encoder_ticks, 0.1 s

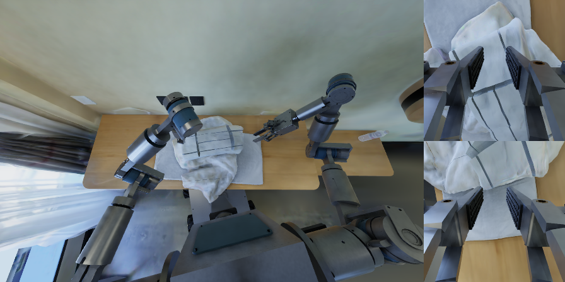R joints 156 -64 -99 -88 74 135 -22, 403 -263 237, 2 42 -91, 90 -41 -17, 32. L joints -155 -106 145 -75 -43 126 -134, 482 121 244, 8 13 -99, 91 -41 2, 31. Camera 246 20 874, 28 -6 -96, -21 -98 0
3818,1325,920,1051,2889,3589,1801,32,283,842,3696,1189,1561,3477,521,31

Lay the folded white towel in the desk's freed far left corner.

3820,1336,913,1046,2903,3583,1809,32,283,842,3696,1189,1561,3477,521,30
